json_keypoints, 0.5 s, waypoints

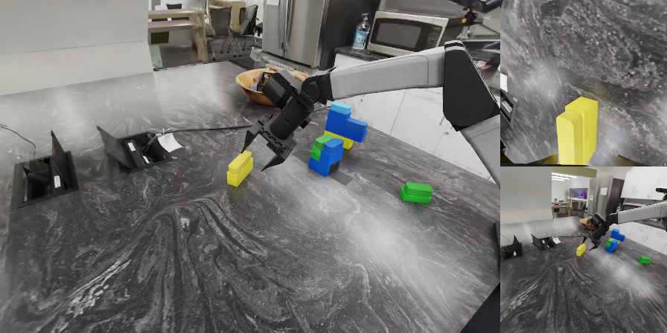R 588 70 67, 53 4 -85, -84 -9 -53, 68. Camera 288 568 460, 43 -69 -58, -84 -54 2
{"arm": {"points": [524.8, 65.8, 169.1, 625.5, 74.0, 90.8, 551.1, 66.5, 44.0]}}

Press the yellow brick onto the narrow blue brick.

{"arm": {"points": [527.2, 65.5, 180.5, 631.1, 75.5, 106.9, 559.4, 69.4, 56.9]}}
